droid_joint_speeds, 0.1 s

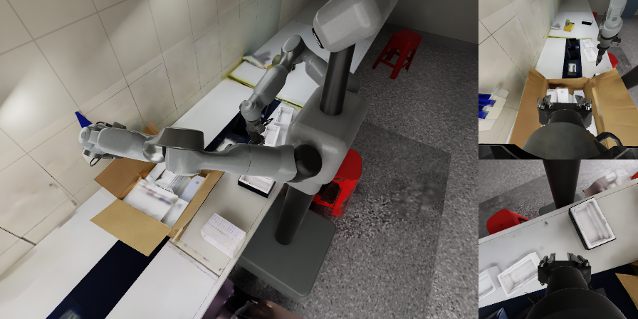R joints 28 54 -91 110 1 -3 -69, 292 -108 78, -19 -6 -98, 31 94 -12, 40. L joints 119 50 -54 -53 -78 -12 76, 585 331 343, 6 -58 -81, -99 -11 1, 82. Camera -89 692 1163, 33 -51 -79, -84 -54 0

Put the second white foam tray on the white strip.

[-0.54, 0.68, 0.62, -0.03, -0.34, 0.10, -0.40, 0.55, 0.00, 0.00, 0.00, 0.00, 0.00, 0.00, 0.00, 0.07]
